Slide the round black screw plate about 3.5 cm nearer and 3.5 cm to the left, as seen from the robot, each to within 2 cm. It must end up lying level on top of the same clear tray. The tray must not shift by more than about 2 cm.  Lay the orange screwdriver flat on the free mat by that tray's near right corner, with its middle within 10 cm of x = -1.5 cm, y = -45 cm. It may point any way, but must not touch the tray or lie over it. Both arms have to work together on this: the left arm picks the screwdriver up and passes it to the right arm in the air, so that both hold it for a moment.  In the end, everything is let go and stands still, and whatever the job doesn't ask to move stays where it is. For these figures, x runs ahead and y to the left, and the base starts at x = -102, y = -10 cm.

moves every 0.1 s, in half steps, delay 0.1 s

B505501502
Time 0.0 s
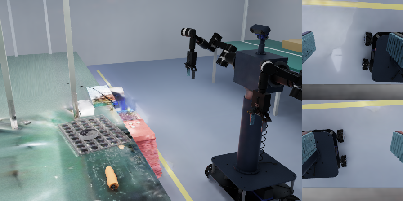C520 R578671839499600497473502596086 L643682629499600499465501594085 E500532

B510502501
B514503501
B518504500
B518505500
B519505500
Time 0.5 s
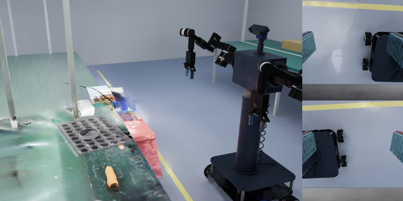C520 R575671838499600497473502596086 L640682627499600499465501594085 E500532

B519505500
B519504500
B519504500
B518504500
B518505500
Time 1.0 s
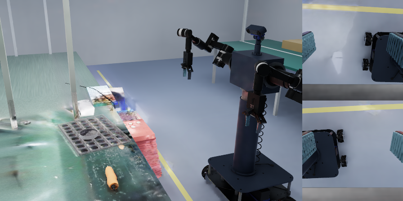C520 R569671834499600497473502596086 L634682623499600499465501594085 E500532

B518505500
B518505500
B519504500
B519504500
B519504500
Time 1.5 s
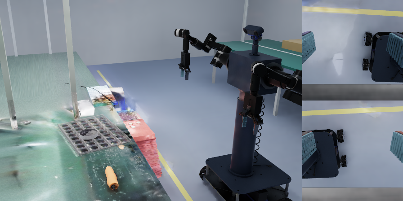C520 R564671831499600497473502596086 L629682620499600499465501594085 E500532

B519505500
B518505500
B518505500
B518504500
B518504500
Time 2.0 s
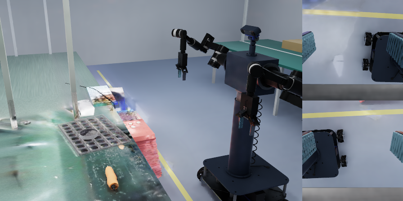C520 R559671828499600497473502596086 L624682617499600499465501594085 E500532

B519504500
B519505500
B519505500
B519505500
B519504500
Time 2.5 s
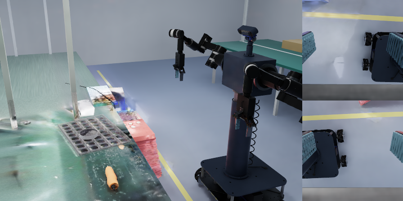C520 R553671824499600497473502596086 L618682613499600499465501594085 E500532

B518504500
B518504500
B518505500
B518505500
B519505500
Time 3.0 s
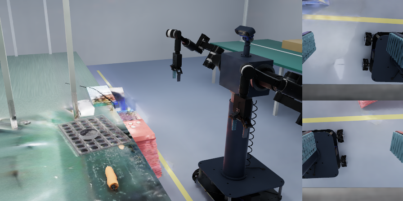C520 R547671821499600497473502596086 L612682610499600499465501594085 E500532

B519504500
B519504500
B519504500
B518505500
B518505500
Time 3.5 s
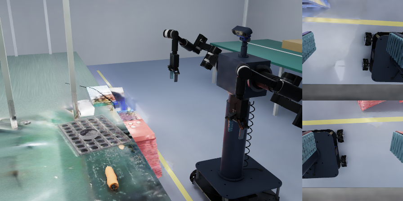C520 R542671817499600497473502596086 L607682607499600499465501594085 E500532

B518505500
B519504500
B519504500
B519504500
B519505500
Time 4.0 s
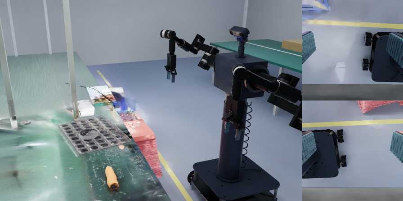C520 R537671814499600497473502596086 L602682604499600499465501594085 E500532

B518505500
B518505500
B518504500
B518504500
B519504500
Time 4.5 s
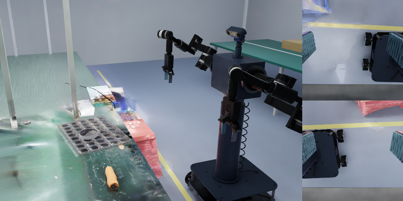C520 R532671811499600497473502596086 L596682600499600499465501594085 E500532

B519505500
B519505500
B519505500
B519505500
B518504500
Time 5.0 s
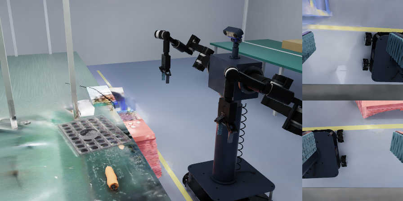C520 R526671807499600497473502596086 L590682597499600499465501594085 E500532

B518504500
B518504500
B518505500
B519505500
B519505500
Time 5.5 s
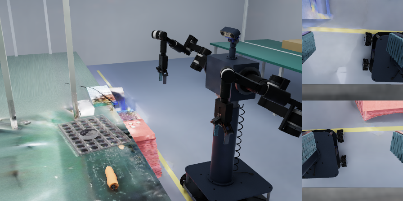C520 R520671804499600497473502596086 L585682593499600499465501594085 E500532

B519504500
B519504500
B518504500
B518505500
B518505500
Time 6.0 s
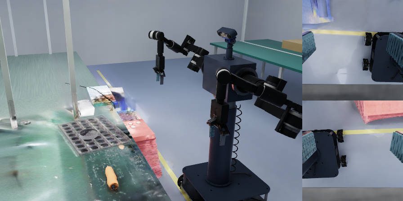C520 R515671801499600497473502596086 L580682590499600499465501594085 E500532

B519505500
B519504500
B519504501
B519504500
B518505500
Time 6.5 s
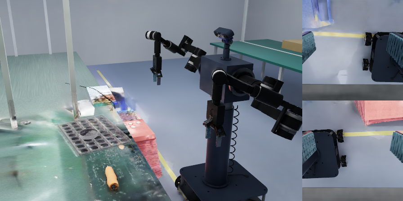C520 R509671798499600497473502596086 L574682587499600499465501594085 E500532

B518505500
B518505500
B518504500
B519504500
B519504500
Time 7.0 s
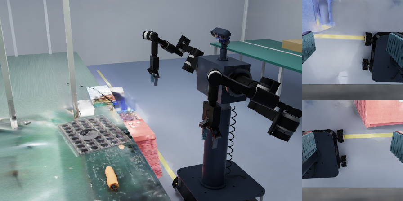C520 R504671794499600497473502596086 L569682583499600499465501594085 E500532

B519505500
B519505500
B518505500
B518504500
B518504500
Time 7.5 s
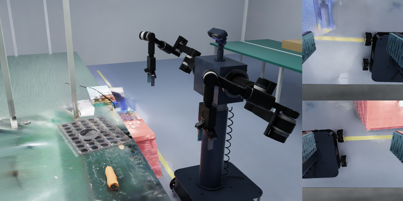C520 R498671791499600497473502596086 L563682580499600499465501594085 E500532

B519504500
B519505500
B519505500
B519505500
B518504500
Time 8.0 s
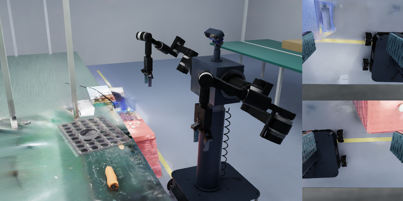C520 R494671788499600497473502596086 L558682577499600499465501594085 E500532

B518504500
B518504500
B518505500
B519505500
B519505500
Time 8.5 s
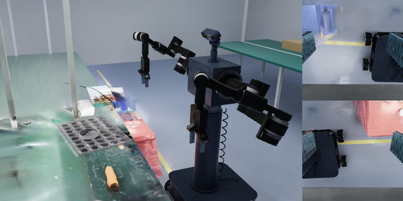C520 R488671784499600497473502596086 L553682574499600499465501594085 E500532

B519505500
B519504500
B518504500
B518504500
B518505500
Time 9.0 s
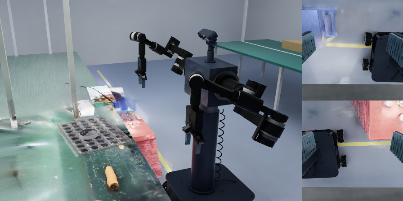C520 R482671781499600497473502596086 L547682570499600499465501594085 E500532

B519505500
B519505500
B519504500
B519504500
B518504500
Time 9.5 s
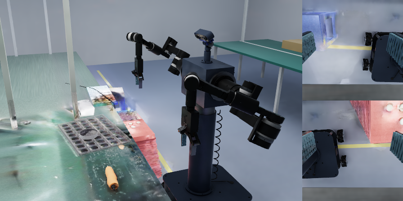C520 R477671778499600497473502596086 L542682567499600499465501594085 E500532

B518505500
B518505500
B518505500
B519504500
B519504500
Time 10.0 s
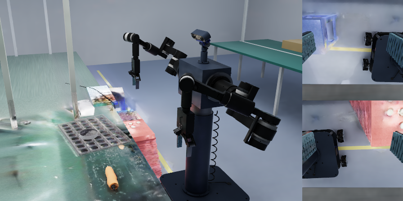C520 R471671774499600497473502596086 L536682563499600499465501594085 E500532

B519504500
B519505500
B519505500
B518505500
B518504500
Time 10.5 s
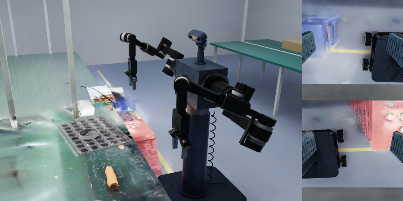C520 R466671771499600497473502596086 L531682560499600499465501594085 E500532

B518504500
B518504500
B519505500
B519505500
B519505500
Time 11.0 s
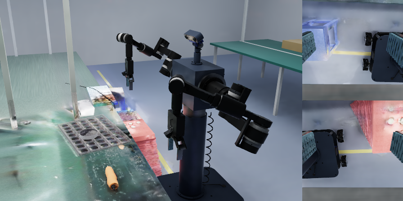C520 R461671768499600497473502596086 L525682557499600499465501594085 E500532

B519505500
B519504500
B518504500
B518504500
B518504500
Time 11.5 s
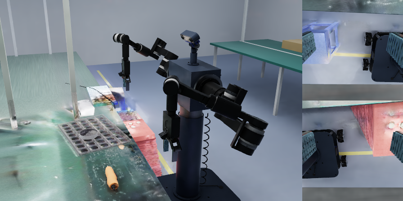C520 R456671765499600497473502596086 L520682554499600499465501594085 E500532

B519505500
B519505500
B519505500
B519505500
B518504500
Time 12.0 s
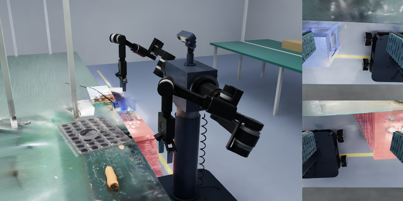C520 R450671761499600497473502596086 L514682550499600499465501594085 E500532

B518504500
B518504500
B518505500
B519505500
B519505500
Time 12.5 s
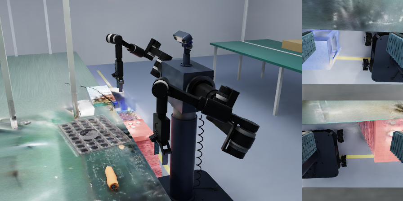C520 R444671758499600497473502596086 L509682547499600499465501594085 E500532

B519504500
B519504500
B518504500
B518505500
B518505500
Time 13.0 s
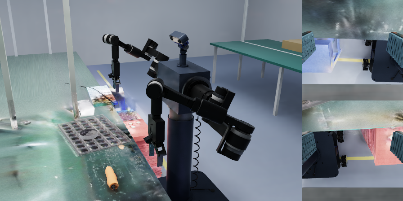C520 R439671754499600497473502596086 L504682544499600499465501594085 E500532

B518505500
B519504500
B519504500
B514503500
B509502500
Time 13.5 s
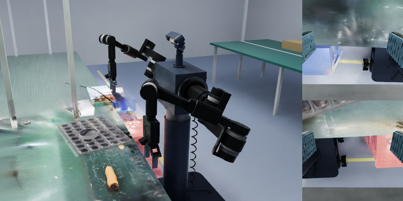C520 R434671751499600497473502596086 L499682541499600499465501594085 E500532

hold
hold
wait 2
R489506483500506500500
R478510467500510500500
R464516441501516498500
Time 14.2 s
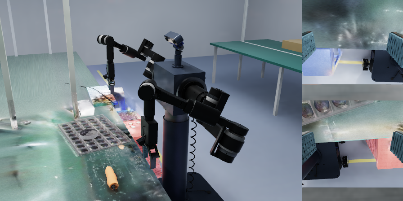C520 R431671748499600497477502597086 L497682540499600499465501594085 E500532

R449522421501522498500
R443526408503524499500
R441526403503526499500
R441528401500524500500
R439528402500528500500
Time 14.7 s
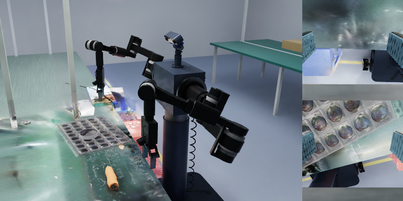C520 R416677726499600498500502600086 L497682540499600499465501594085 E500532

R440528400503526499500
R440528400503526499500
R440528398501526498500
R442528399501526498500
R447526405503526499500
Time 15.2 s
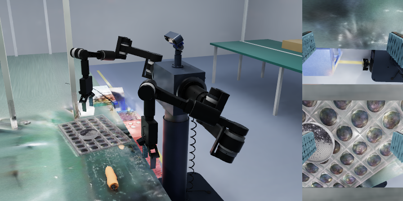C520 R399684700500600499528501596086 L497682540499600499465501594085 E500532

R452524413502522501500
R465518437500516500500
R477512458500512500500
R490506480
R498502493
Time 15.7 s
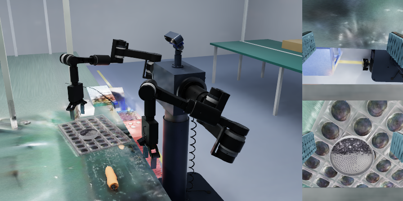C520 R388689682499600500543500590086 L498682540499600499465501594085 E500532

hold
hold
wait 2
R499516502500500500489 L495502502500494500500
R499532502501500498489 L488504504500490500500
R497550503501500498474 L481508506500482500500
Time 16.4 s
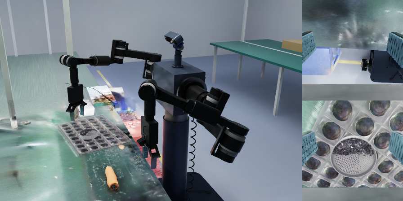C520 R388692682500600500543500590074 L497682540499600499461501592085 E500532

R497562503498498499484 L476510508500476500500
R499554504498498499485 L468512512500470500500
R499544504 L463514514500466500500
R499542502 L462514516500466500500
R499542502 L460514516502464501500
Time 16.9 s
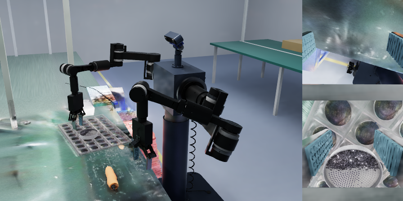C520 R387705683500600499542500591052 L488685543499600499435501576085 E500532

R510532495 L460514516502464501500
R522520491 L460514516501464498500
R525510490 L460516516501462498500
R528502487 L461516514500462500500
R528500487 L460514516500464500500
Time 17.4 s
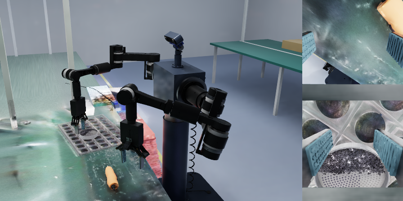C520 R392710681500600500543500590052 L477689547500600499411500546085 E500532

R528500487 L460514516500464500500
R528500487 L460516516500464500500
R528500487 L460516516502464501500
R528500487 L460514516502464501500
R528500487 L460514516500464500500
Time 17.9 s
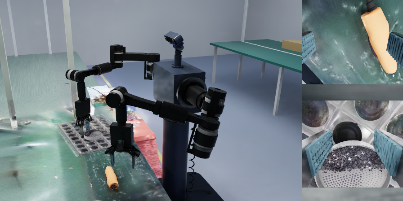C520 R400710677500600500543500590052 L466693551500600500401500511085 E500532

R506482496 L460514516500464500500
R485466507 L463514514500466500500
R487442506500502500512 L468512512500472500500
R495424502500500500512 L474510512500476500500
R496430501500500500518 L482508509500482500500
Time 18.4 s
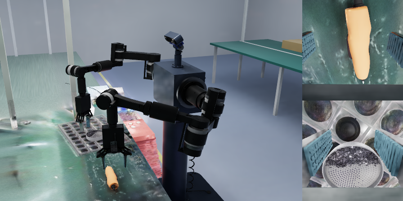C520 R400701677500600500543500590057 L458696554500600500402500483085 E500532

R498444499500500500512 L487506506500490500500
R500472500500500500508 L493504502
R498494499 L499502502
L500500500
hold
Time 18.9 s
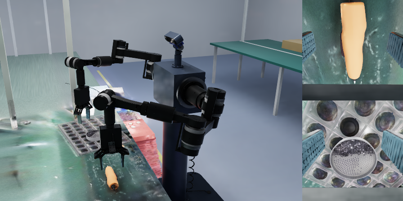C520 R399692677500600500543500590070 L456697555500600500403500476085 E500532

hold
L501518492
L502536482
L504550478500504500500
L505554479
L503548484
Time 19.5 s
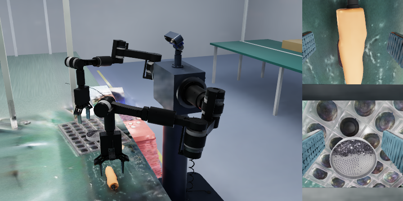C520 R399692678500600500544500590070 L456706551500600500403500477085 E500532

L501538492
L501534496
L501534498
L501518498501500498460
L500504500501502498460
